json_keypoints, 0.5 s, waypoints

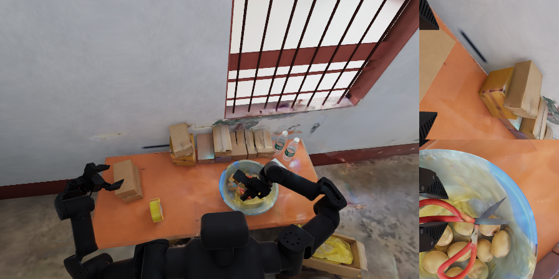R 349 -174 133, 18 15 -97, 76 -64 4, 36. L 470 506 258, 60 -46 -65, -69 -71 -14, 108. Camera -80 41 1336, 56 -3 -83, -7 -100 -1
{"right": {"points": [327.7, -191.5, 249.8, 328.0, -155.7, 131.9, 370.8, -191.8, 134.3]}, "left": {"points": [397.6, 560.4, 336.5, 425.8, 460.2, 248.9, 514.1, 550.9, 267.1]}}

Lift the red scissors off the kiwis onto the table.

{"right": {"points": [282.8, -16.0, 274.7, 294.5, 16.9, 157.7, 320.7, -20.5, 158.7]}, "left": {"points": [403.9, 465.8, 326.6, 393.7, 393.0, 212.2, 510.7, 422.6, 254.4]}}
